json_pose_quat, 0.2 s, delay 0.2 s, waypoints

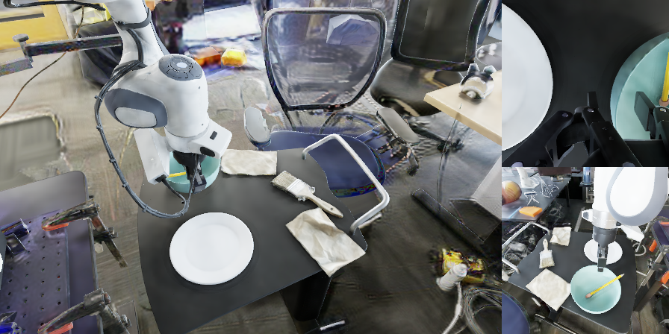R 431 153 72, 0 18 -98, -1 98 18, 40. Camera 338 -420 654, 29 67 -68, 92 -40 0
{"arm": {"position": [0.431, 0.153, 0.072], "rotation": [0.001, 0.007, -0.996, -0.092], "gripper": 0.040}}

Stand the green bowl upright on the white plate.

{"arm": {"position": [0.441, 0.155, 0.051], "rotation": [-0.002, 0.008, -0.995, -0.102]}}
